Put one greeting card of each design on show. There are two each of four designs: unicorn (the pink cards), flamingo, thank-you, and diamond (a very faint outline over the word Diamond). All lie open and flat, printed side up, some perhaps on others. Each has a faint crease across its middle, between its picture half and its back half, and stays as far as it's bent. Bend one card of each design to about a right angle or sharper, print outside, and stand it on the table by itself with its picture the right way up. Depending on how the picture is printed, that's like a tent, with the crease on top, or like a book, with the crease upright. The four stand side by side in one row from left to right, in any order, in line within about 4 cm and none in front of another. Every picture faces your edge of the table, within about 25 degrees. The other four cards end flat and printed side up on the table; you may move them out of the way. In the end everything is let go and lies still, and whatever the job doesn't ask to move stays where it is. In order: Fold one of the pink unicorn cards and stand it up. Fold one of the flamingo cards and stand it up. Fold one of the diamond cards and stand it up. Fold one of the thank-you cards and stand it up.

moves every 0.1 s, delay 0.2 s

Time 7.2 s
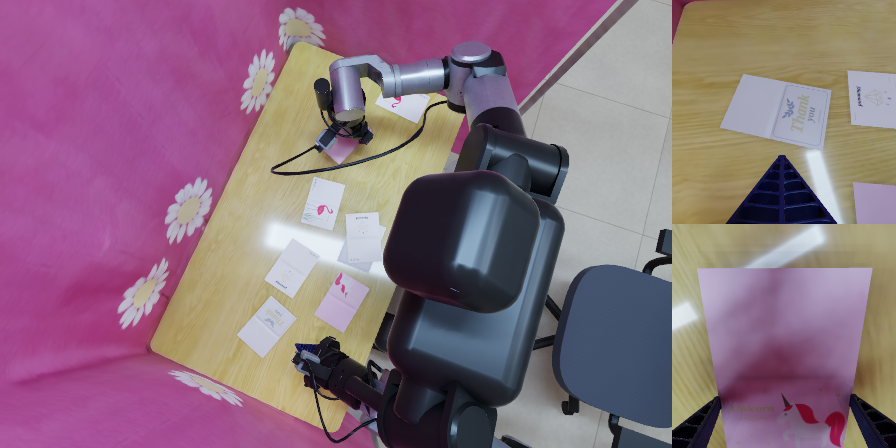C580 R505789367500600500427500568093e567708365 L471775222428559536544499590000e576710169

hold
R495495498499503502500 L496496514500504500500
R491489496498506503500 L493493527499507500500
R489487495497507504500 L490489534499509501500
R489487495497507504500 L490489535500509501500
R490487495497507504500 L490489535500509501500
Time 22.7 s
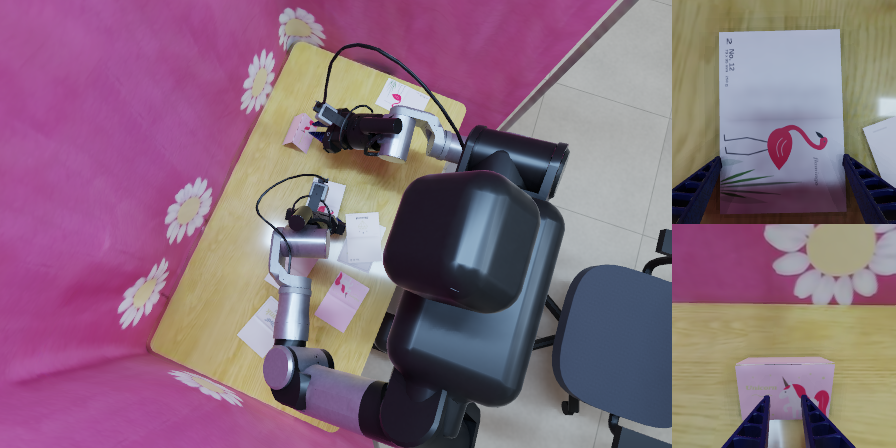C580 R479776365423556530536500593024e595730325 L486792310513588545596499473093e479715217

hold
hold
hold
hold
R496492496496499501500 L495493500501495498500
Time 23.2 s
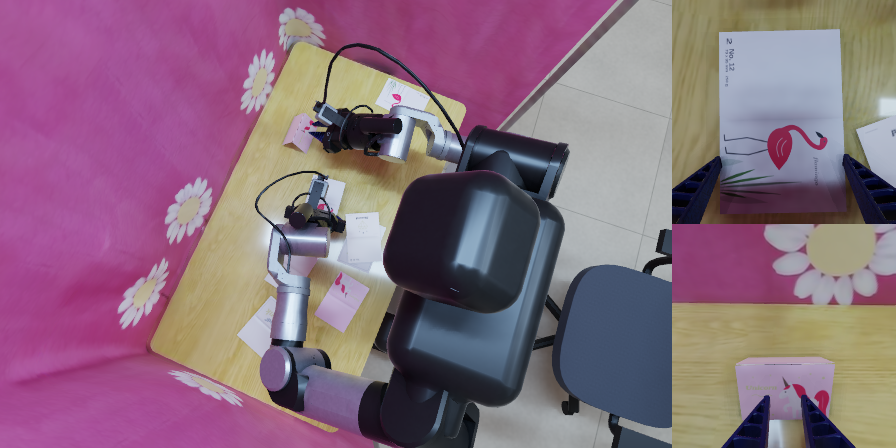C580 R479776365423556530536500593024e595730326 L486789310513589545596500473093e477713216

R491485492491499502500 L490487500501490497500
R486475491487498504500 L484482500501485496500
R484471488484497504500 L484480501502483495500
R483469489484497504500 L482479501502482495500
R483470488484497504500 L483480500502482495500
R484472489484496502500 L483479501503482495500
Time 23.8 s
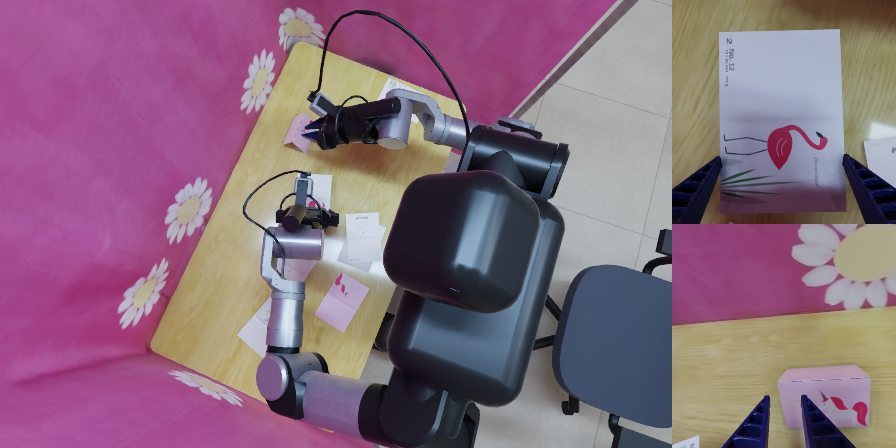C580 R474767359419557514532523592024e593728335 L480781310508587549600493496093e476712214

R484474489484496502500 L483479500503483495500
R484476491484497501500 L483479500503483495500
R485478490483497500500 L483479500504482494500
R485478490483496500500 L483479500504483494500
R486480489483496499500 L482479500504483494500
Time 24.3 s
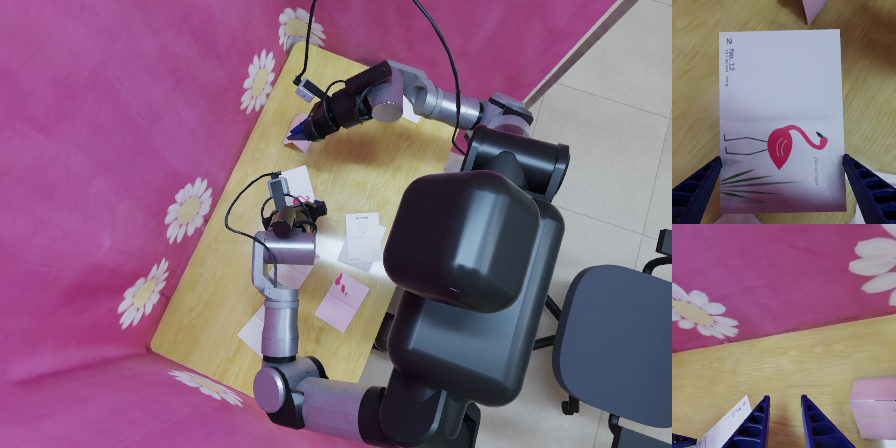C580 R466754351417555490525552582024e585724346 L471771311499584554595483528093e475712210

R486483490483497498500 L482479500504483494500e503504497
R485484489483497498500 L483479500505483493500e504505497
R485485488483496498500 L484479501506483493500
R486486488483496497500 L483479500505483493500
R485488487484496496500 L483479500505484493500
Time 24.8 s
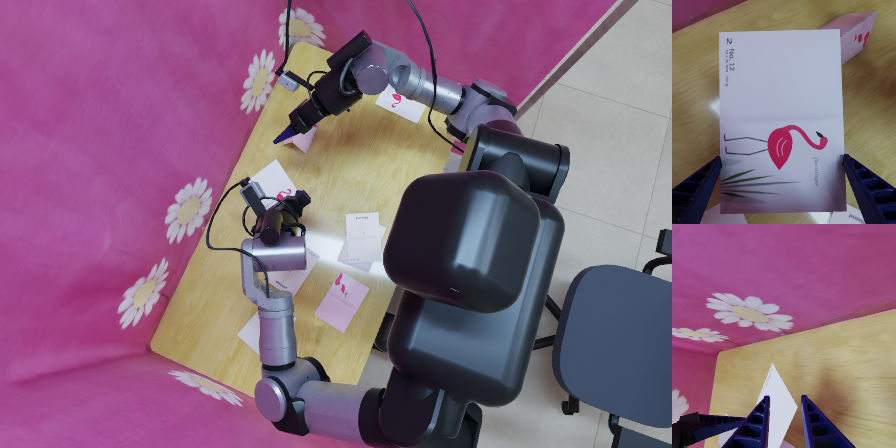C580 R459744344420550466521575563024e573722352 L462760311491580559579470553093e476713208

R484489485484496495500 L482479500506484493500
R478497482488497496500 L486484500505487494500
R474506480492498498500 L490488500503490496500
R474509478494499498500 L493490500503492497500
R475510481497500499500 L496494500502496498500
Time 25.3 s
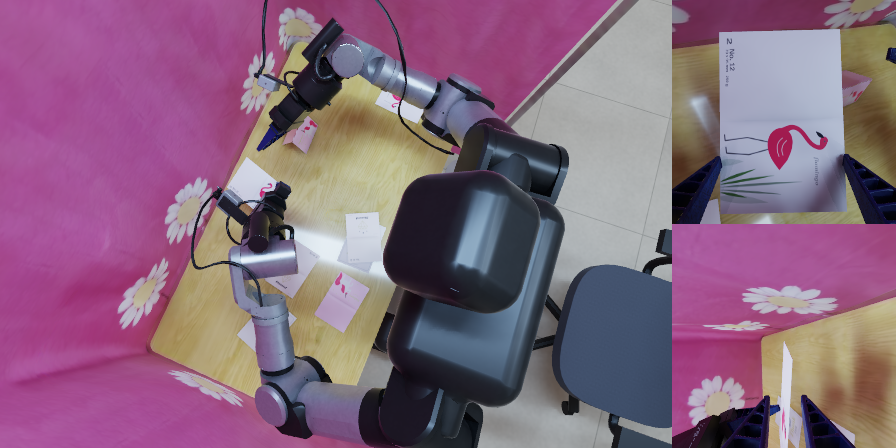C580 R450740335426544449522587544024e560720353 L454750311484577562558456569093e476713207

R476512483 L498499500
R486508490
R495504497497502496500 L500501500502499503500
R499504502494505493500 L501501501504497505500
R501507503492507490500 L503504501506495507500
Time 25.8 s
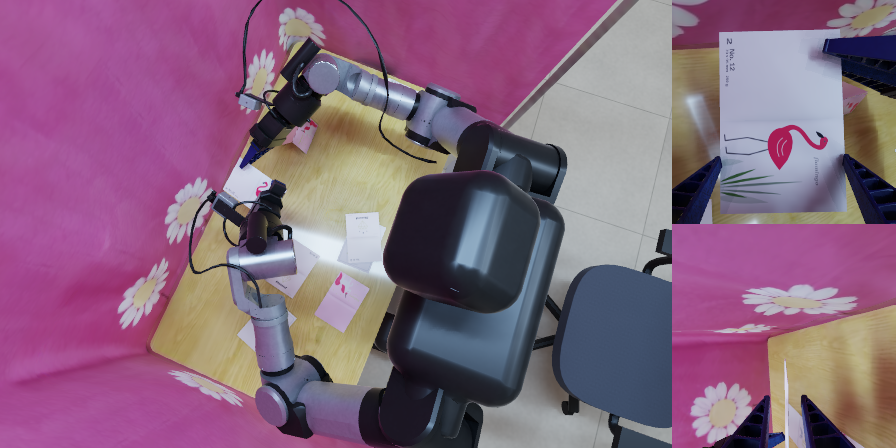C580 R440745328427544447525589539024e551722350 L453748311481575563553454571093e476714207

R503508503491508487500 L503504501508494510500
R504509502490508486500 L505506501508494510500
R503508502490508487500 L506505502508494509500
R504508502490509487500 L505505503508494509500
R505508502491509486500 L505505503508494509500
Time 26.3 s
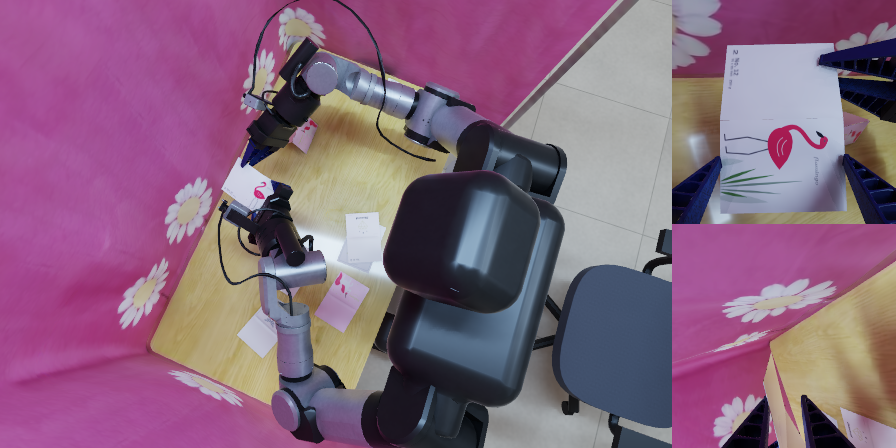C580 R441748329430550449547586519024e550721350 L452750312462563568553455571093e484722202

R505507501491508486500 L505506502508494509500e533522496
R505506500490508487500 L504506502508494509500e534521497
R505507500490508487500 L503507502508493509500
R506507500490508487500 L502508502508493509500
R503504501495505492500 L504508501504497504500
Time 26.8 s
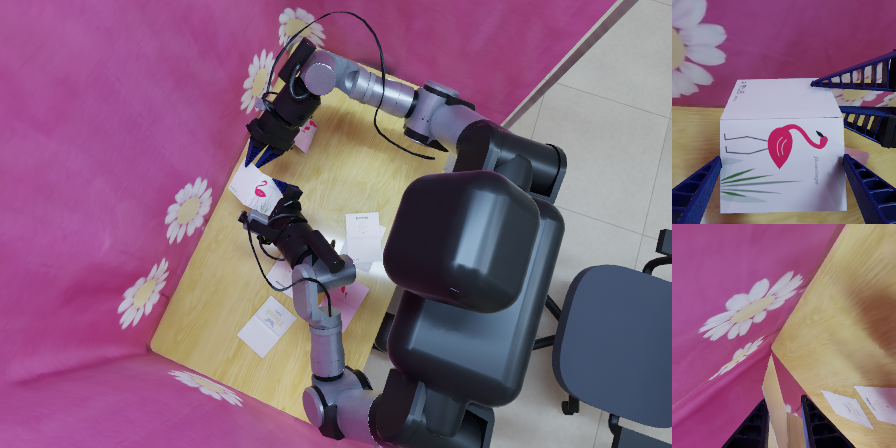C580 R444751329435557450568573495024e550720350 L452750313443542571554454571093e498732200

R503503501496504493500 L503507500503497504500
R504503499494506491500 L499502501505495507500e513505501
R504504499494505492500 L503507502504496505500e511504502
R504504499494505492500 L501506502504497506500
R504504499493506491500 L501505502505496506500
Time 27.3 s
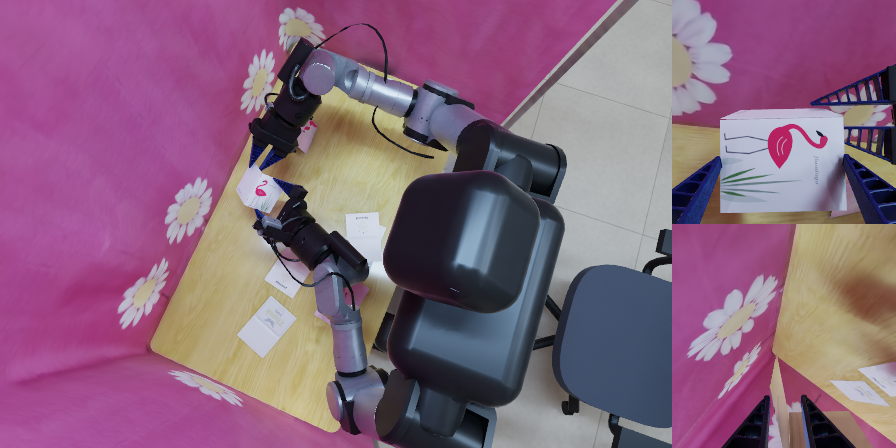C580 R446753329440562449578558479024e549720351 L452752314433528569553454571093e510737200

R504503499493505491500 L501507501504495506500
R502502499496503495500 L500506501502497503500e504501503
L500505499e494499498
hold
hold
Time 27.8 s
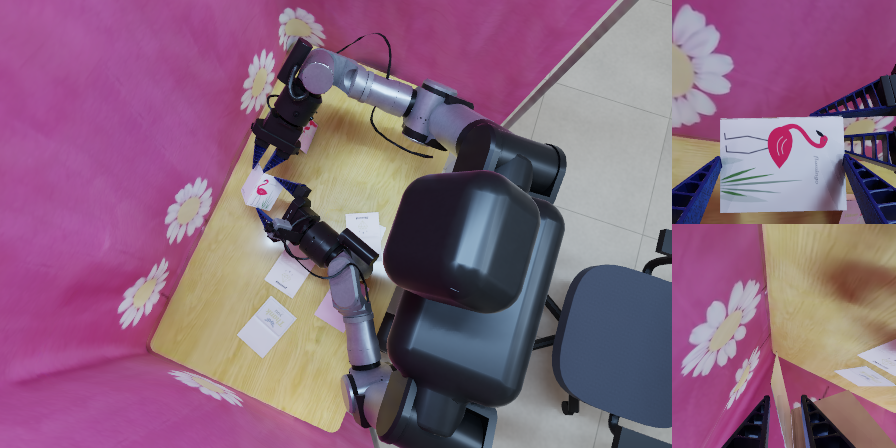C580 R448755329444564448583546467024e549720351 L452753315426517566553454571093e516739203

hold
R500500500500500500494
R500500500500500500494
R500500500500500500488
R500500500500500500489
R500500500500500500492
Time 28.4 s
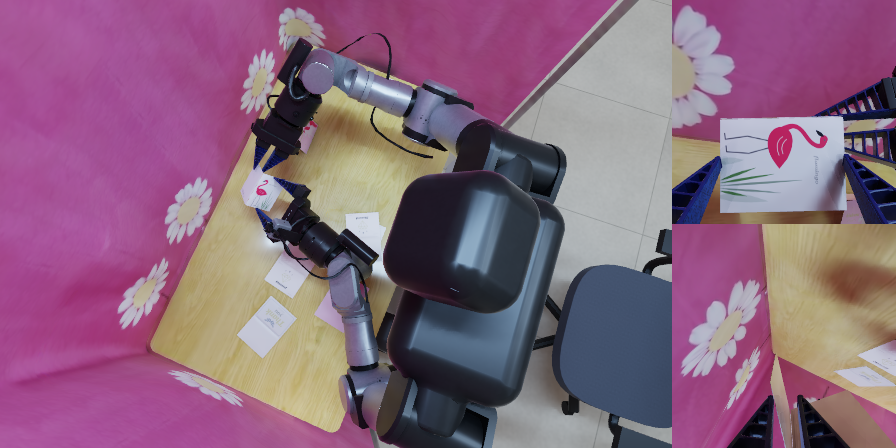C580 R448755328444564448583546467017e549720351 L452753315427517566553454571093e515738202

R500500500500500500495
R500500500500500500495
hold
hold
hold
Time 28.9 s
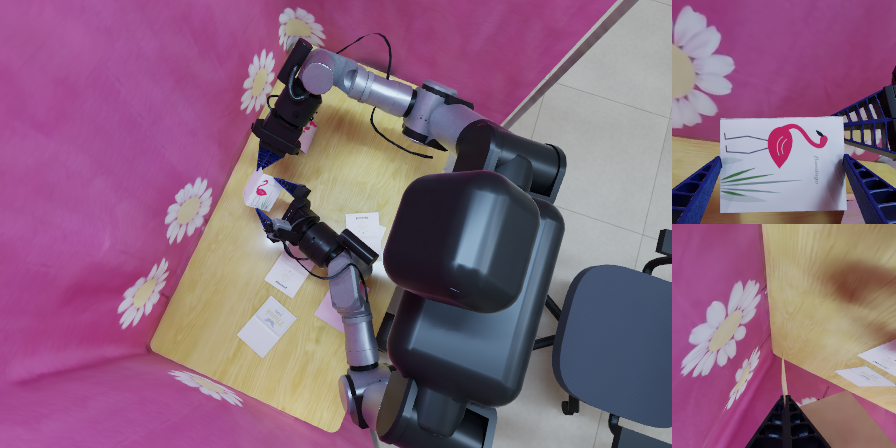C580 R448755328444564448583546467001e549720351 L452753314426517566553454571093e515738202

hold
R500500500500500500504
hold
hold
hold
L500501500500500500514
L500501500500500500511
L500500500500500500508
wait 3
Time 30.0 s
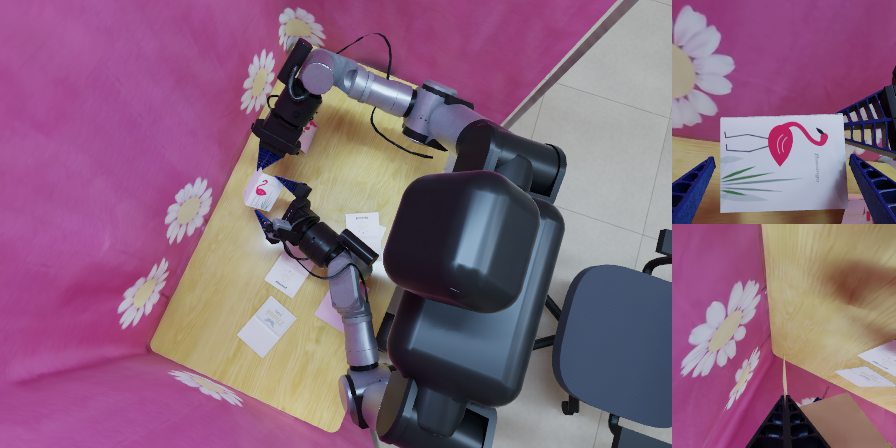C580 R448755328444564448583546467001e549720351 L452754314427517566553454571103e516738202

L509498492
L519496483
R500501501504498501500 L523496478
R500502502508497501500 L523495478e508499475
R501504503513494501500 L513497487e500498485
R501506503516492501500 L505499497
R502507503517491501500
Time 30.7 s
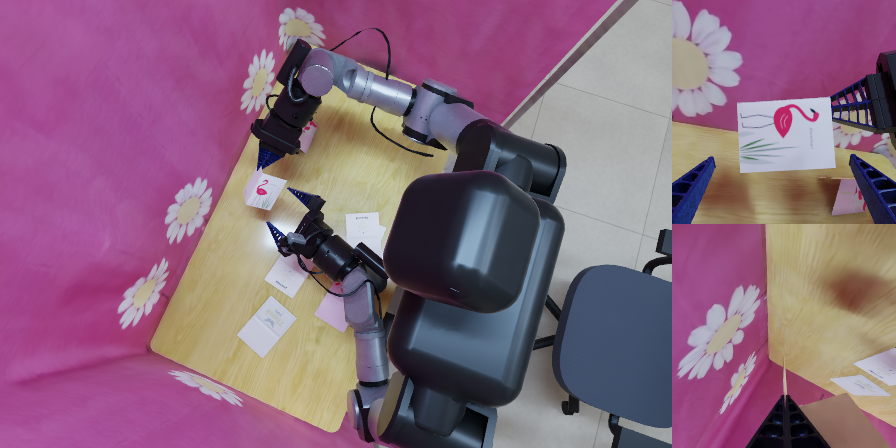C580 R448756329445568451583549474001e548719351 L461752306427517566553454571103e520738194

R502507503518491500500
R502507503518491499500
R501506503517490499500 Le491498498
R502507503517489498500 Le489498498
R502507504517490497500
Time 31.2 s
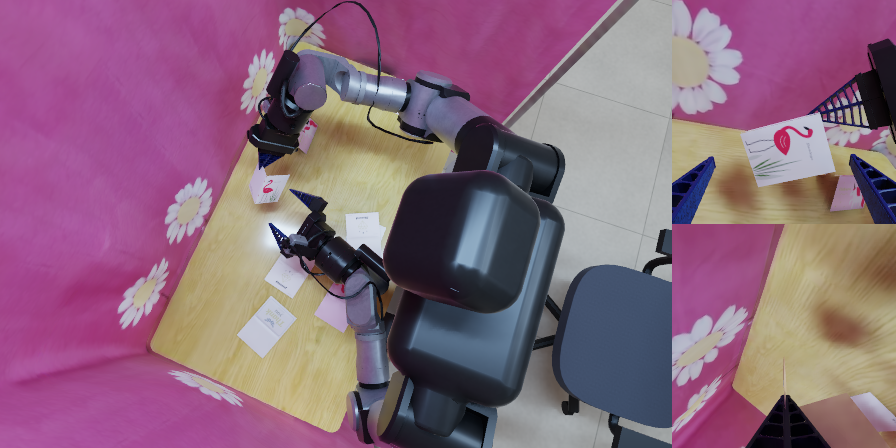C580 R448759332451580466585553502001e545716354 L462752306427517566553454571103e519738193

R501506503517490497500
R501506504516489497500
R502506503516489496500
R502507505516489495500
R502507504515488494500 Le491498498
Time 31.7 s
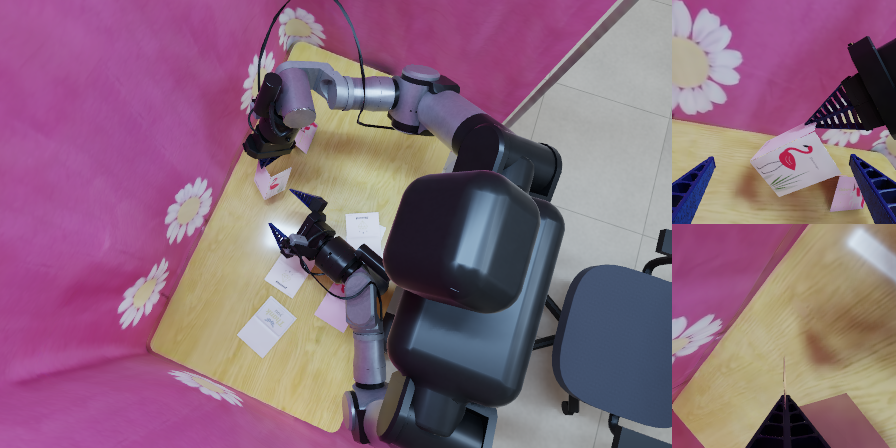C580 R449763334460590484584543533001e538711354 L462751306427517566553454571103e517738193

R502508504515489494500 Le491498498
R502508504515489494500
R502508504514488493500
R502507504514488492500
R502508504513488492500
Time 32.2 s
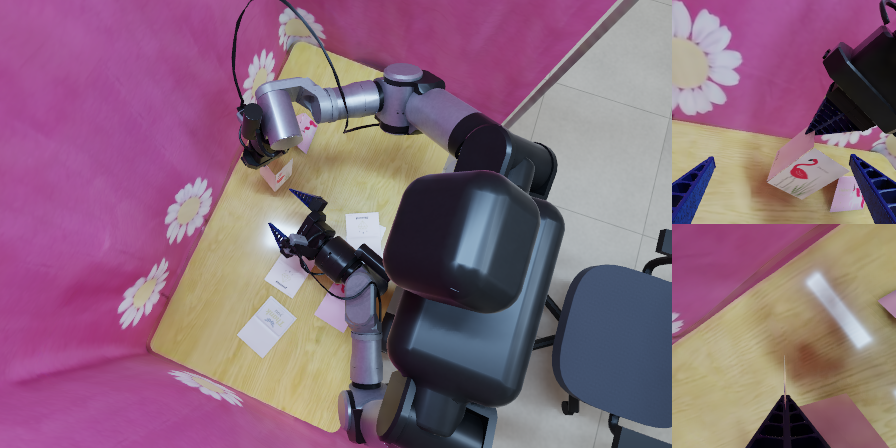C580 R450766336470595502577523559001e530707352 L462751306427517566553454571103e515737193

R501511503509491494500
R501514503505496496500e493495498
R501513502503498498500e497496500 Le492498499
R501510503503498499500 Le492498499
R501508503502498499500
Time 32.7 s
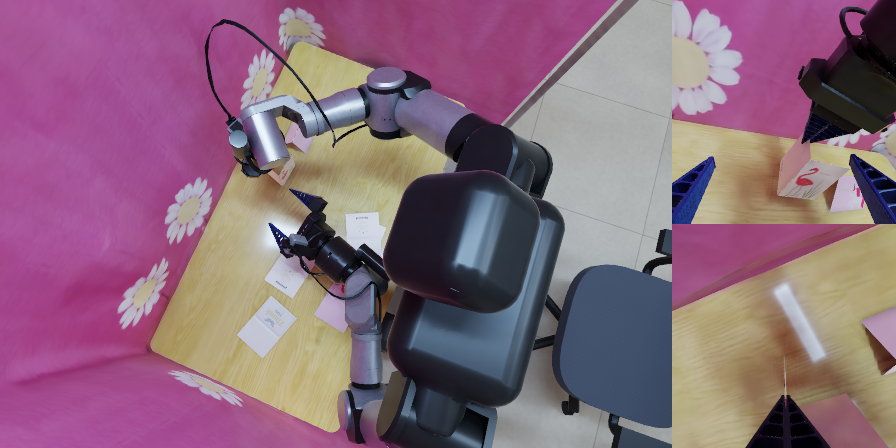C580 R450771337479597514569505572001e523704348 L462752306427517566553454571103e515737193

R501507501501498498500
R501507501
R500507500502499499500
R500507501
R500505500501498499500
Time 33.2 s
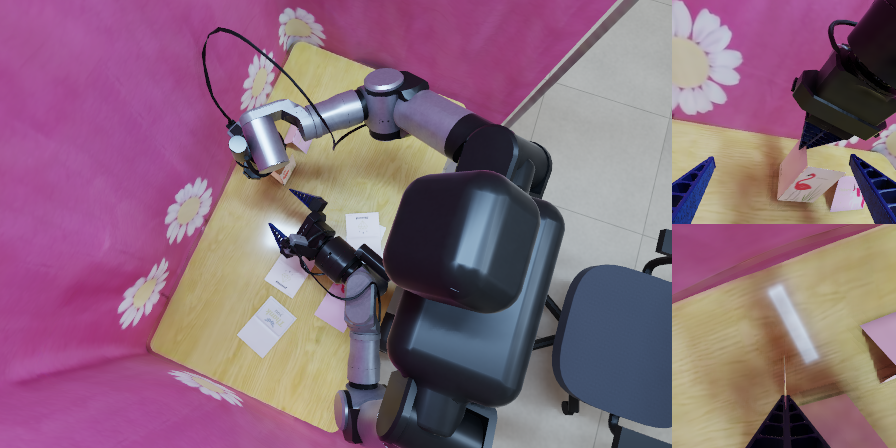C580 R450775338480597516567502574001e523704347 L462751306427517566553454571103e513737193

R501502502
Le495498499
Le495498499
hold
hold
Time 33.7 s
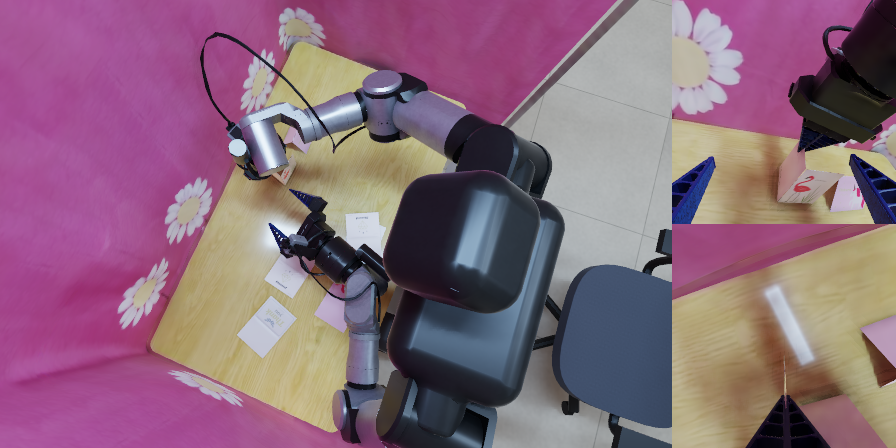C580 R450776338481597517566500575001e522704347 L462751306427517566553454571103e512737193

hold
R500503500
R500505500
R501505500
R500504500
R500503500
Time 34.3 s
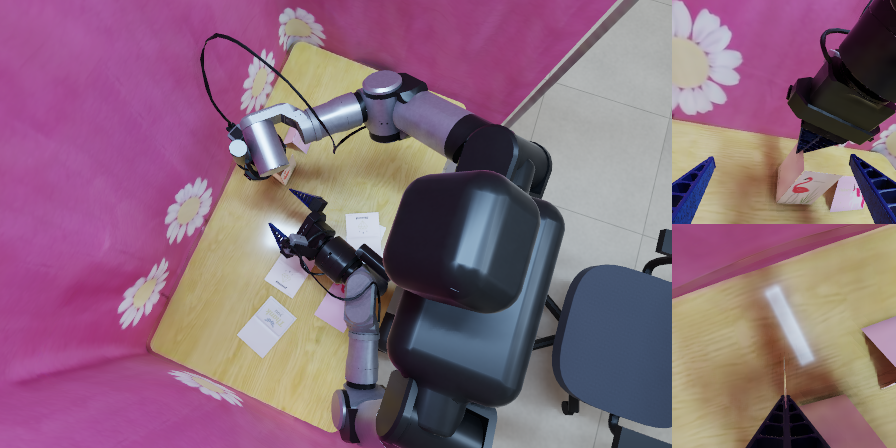C580 R450777338480597517565500576001e522704347 L462751306427517566553454571103e512737193

R500503500
R500503500
R500503500
R500504500
R501504500
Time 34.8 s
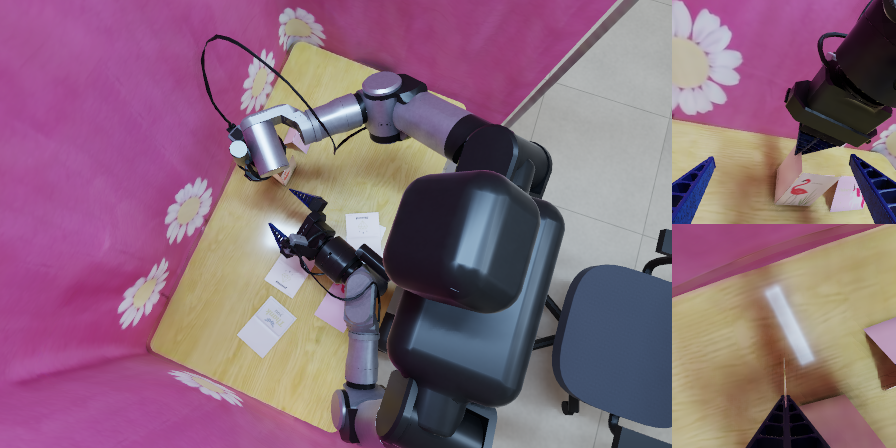C580 R450778338480597517565500576001e522705346 L462751306427517566553454571103e511737193

R501504500
R500500500
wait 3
R500501500500500500540 L488502493500498502500
R500501500500500500540 L476505485500495505500
R501492499500500500540 L469507481499493507500
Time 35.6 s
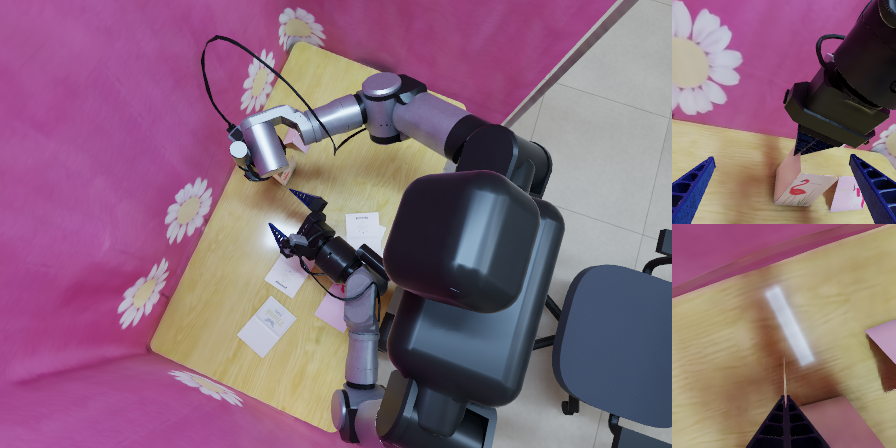C580 R450779338480597517565500576007e522705346 L461752305426516566553454571103e511736193

R502483498500500500540 L470508481499493506500
R501478499500500501540 L469508480499493506500
R499486500500500501540 L480506488499496504500
R509489497499497499526 L480506488499496504500
R520488493498494498512 L474504485499494506500
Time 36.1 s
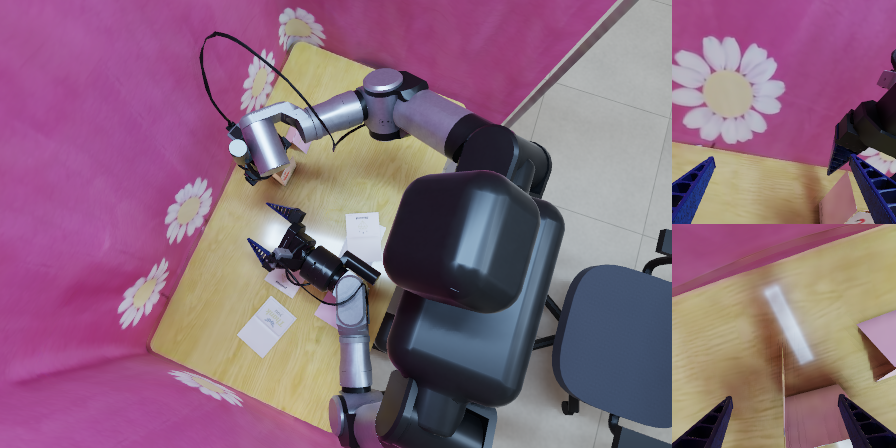C580 R451774337481597517565500576084e523703348 L447754297418509557549460577103e510736191

R523487493498493498500 L468507480498493507500
R514492495499496499500 L480505488499496504500
R517501495499495499500e509493513 L480505488499495504500
R526508493498492497500e515494516 L474505484499493505500
R531511493498490496500 L468507480499492506500
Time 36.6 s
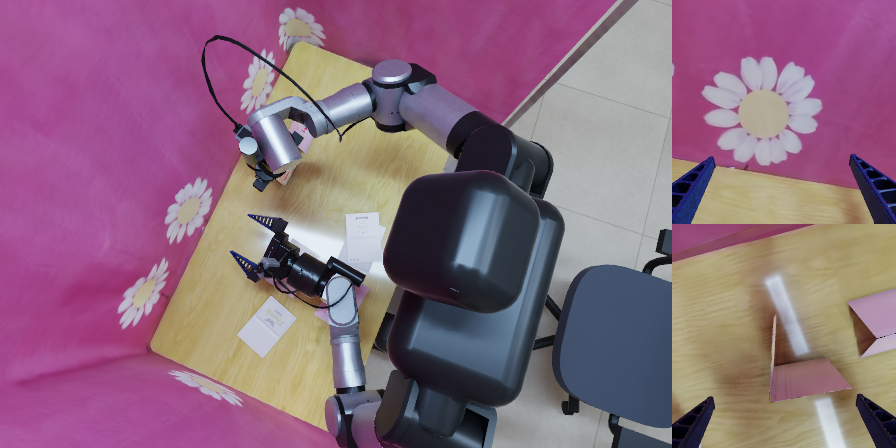C580 R460769334483598513559500581102e527703352 L436757290413502549546465582103e508735191

R519507494498493498500 L480504488499496504500
R520507494498493498500 L493502496
R527509492497491498500
R532511491497491497500
R532511491497490497500e518497512
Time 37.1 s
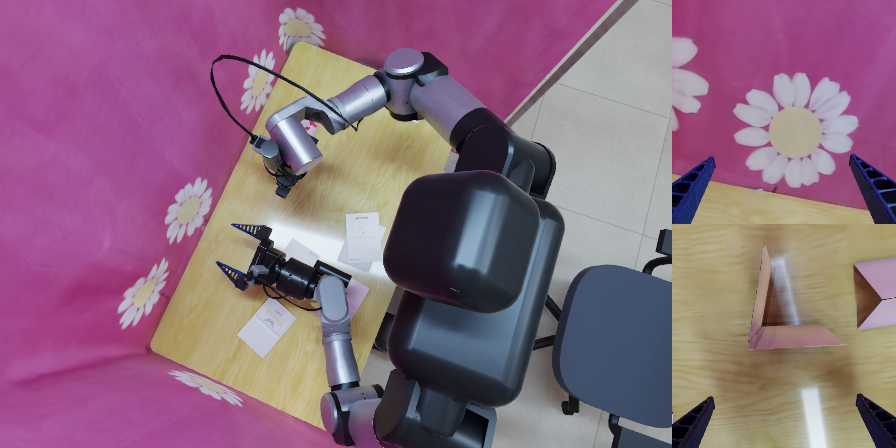C580 R472774331486599507546500589102e534702358 L427759284410497543541468585103e506735193

R532511490496489497500e519496512
R524508494498492498500
R511504496501475499500
R502501499504455500500
R499499500505449501500
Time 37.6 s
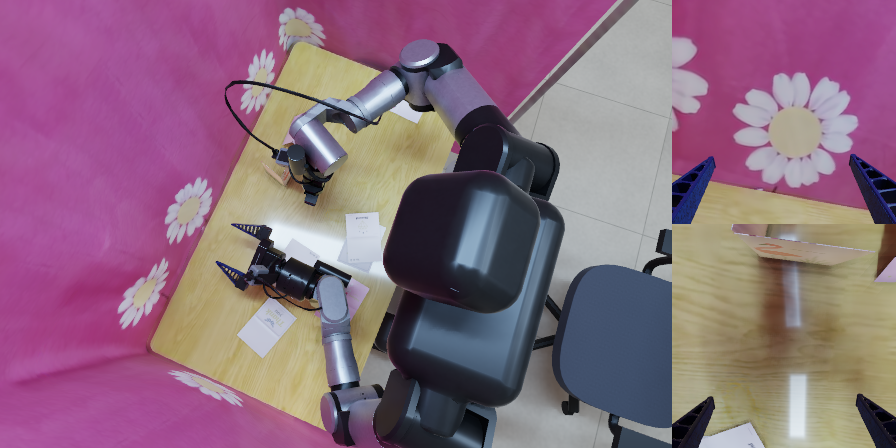C580 R486778327491600500526502597102e542702363 L427759284410497543542468585103e506735193

R499499500505448501500
R500499500505448501500
R500500500505449500500
R499500500505449500500
R499499500505449501500e502495503
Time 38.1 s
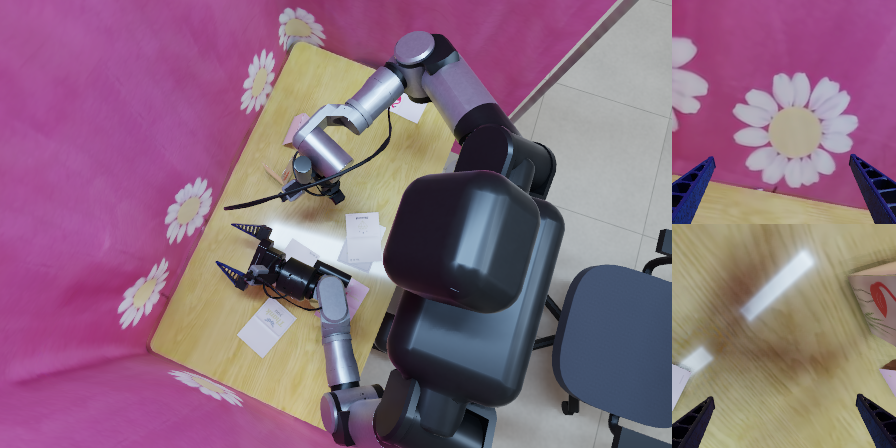C580 R487779327491600500436494577102e540697364 L427759284410497543542468585103e506735193

R511504491501467500500e508502503
R524509481497485498500
R518507485497493498500
R518507486497493499500
R523509481497491499500
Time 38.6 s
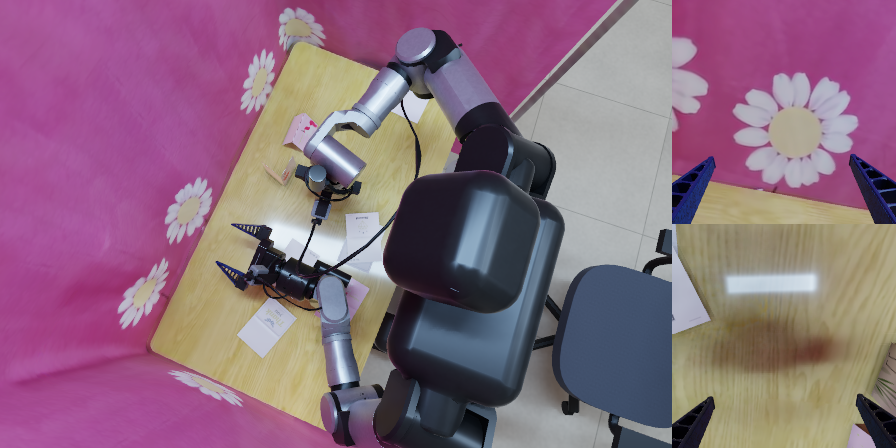C580 R491781323493600497404494526102e541696365 L427759284410497543542468585103e506735193

R526511480497490498500
R525510479496490498500
R525510479495491498500
R524509480496491498500 Le495498501
R514505488498495499500 Le494498501
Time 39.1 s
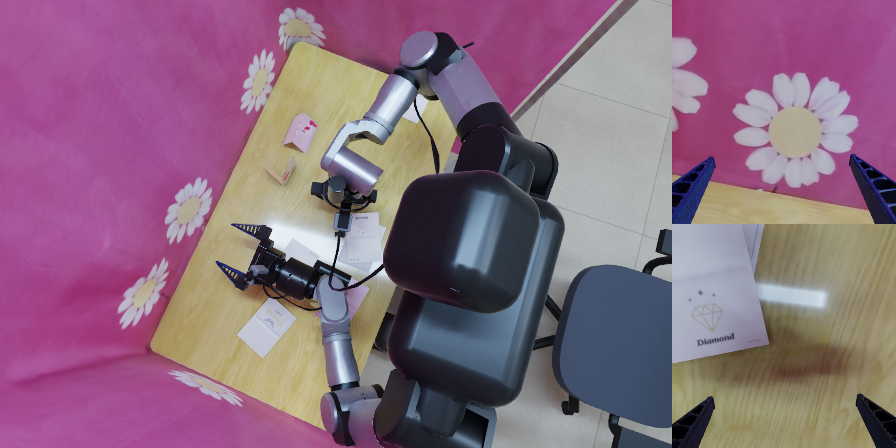C580 R503785314497599490401498511102e545699366 L427759284410497543542468585103e506735193

R511504489498496500500
R511505490497495500500
R513505489497495499500
R510504492498497500500e507507499
R508503493499497500500e506507498
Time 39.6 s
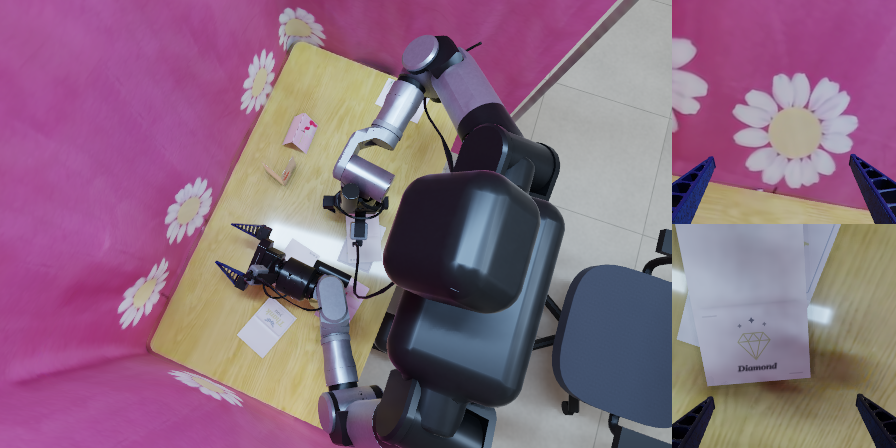C580 R510788308500599486400500501102e547701365 L427759284410497543542468585103e505734193

R506502494
R504501495499498500500
R505501496
R505501496499498500500
R505502496
